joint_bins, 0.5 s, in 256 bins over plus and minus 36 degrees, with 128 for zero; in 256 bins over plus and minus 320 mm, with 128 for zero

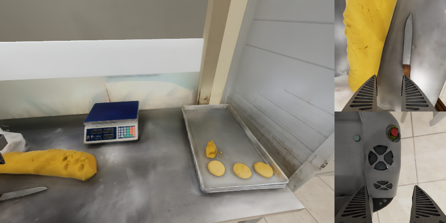R joints -86 0 0 -69 0 -34 1, -23 -230 -401, -2 0 -100, 0 -100 0, 119. L joints -82 81 163 -59 -5 -12 -60, 375 748 116, 0 20 -98, -98 -21 -4, 67. Base. Camera 55 23 648, 81 -1 -59, -1 -100 0

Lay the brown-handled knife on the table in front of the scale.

128 128 128 128 128 128 128 253 116 145 143 143 142 113 127 147 128 128 129
